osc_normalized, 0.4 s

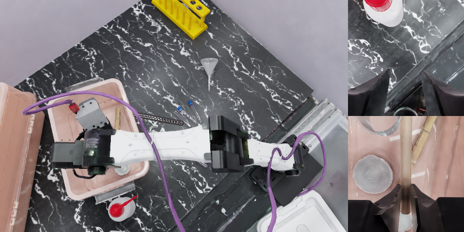R 380 47 79, 54 -21 -82, -26 -96 7, 14. L 118 187 142, 42 -43 -80, -71 -71 0, 48. Camera 152 6 776, 23 -20 -95, -66 -76 1

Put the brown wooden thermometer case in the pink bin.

[-0.005, -0.002, -0.070, -0.007, 0.004, -0.001, 0.99, 0.000, -0.001, -0.001, 0.003, 0.000, 0.007, -0.05]
